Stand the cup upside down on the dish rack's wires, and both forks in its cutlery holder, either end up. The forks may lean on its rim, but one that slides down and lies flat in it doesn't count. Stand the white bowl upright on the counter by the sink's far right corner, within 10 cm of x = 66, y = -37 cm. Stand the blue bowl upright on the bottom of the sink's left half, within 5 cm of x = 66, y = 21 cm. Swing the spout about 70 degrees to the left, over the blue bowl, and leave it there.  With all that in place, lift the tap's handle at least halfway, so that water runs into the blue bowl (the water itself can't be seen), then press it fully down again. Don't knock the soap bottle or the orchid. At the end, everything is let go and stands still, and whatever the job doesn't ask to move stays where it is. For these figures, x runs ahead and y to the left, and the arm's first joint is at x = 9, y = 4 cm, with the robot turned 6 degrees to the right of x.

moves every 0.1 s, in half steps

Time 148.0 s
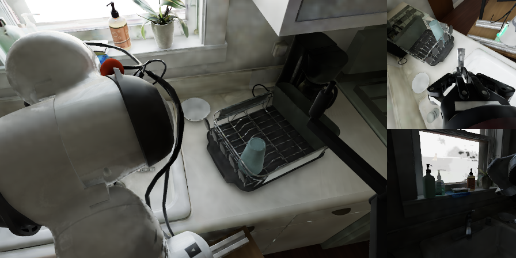C552 R469659372568571484453526416016e467555287

R590442541481474474490
R564458532483480482490
R563458533483480482490
R566454535484480479490
R576448539483478478490
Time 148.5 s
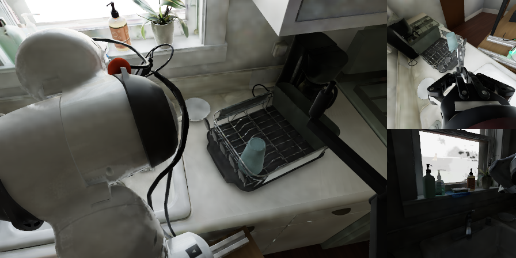C552 R483651378579560488467524409016e468555288

R563458533485482481490
R565458534485482481490
R569456536485480481490
R578454537484480479490
R565462529486484483490
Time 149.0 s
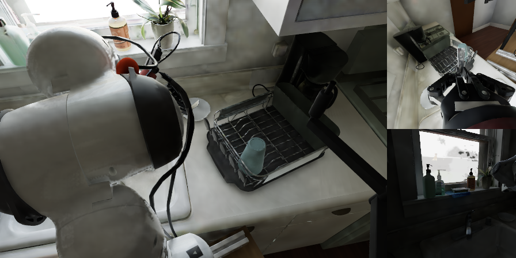C552 R496644384586550492480520404016e469555289

R568464530485484484490
R571466532485482484490
R579464536483480482490
R566474531488482486490
R567478532488482489490
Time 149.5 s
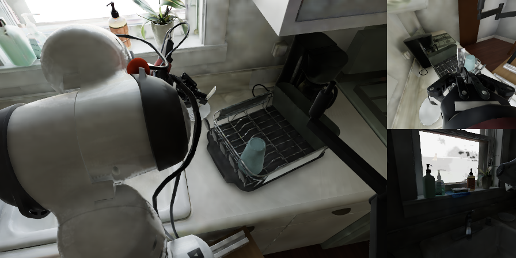C552 R510638390592540496489515402016e471555290

R571480535488482489490
R579478539487482487490
R566484531489484491490
R569486531490484492490
R571488535490484492490
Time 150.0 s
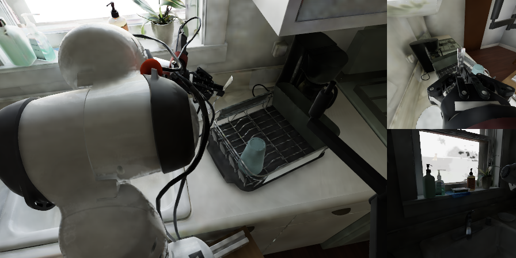C552 R523634395594533501497511401016e473556291

R579486539489484491490
R565490534490486492490
R568492534491488494490
R570492540493488493490
R579488546493486493490
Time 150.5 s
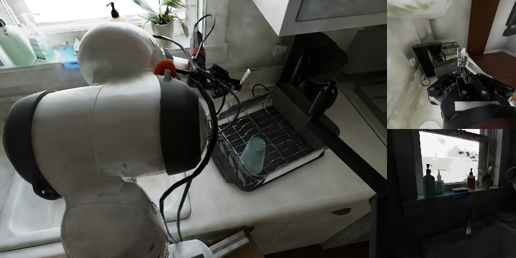C552 R537632400596528505503507400016e475556293

R566490542493488493490
R568490544491490494490
R571492549492490496490
R579492554492490496490
R568492548494492494490
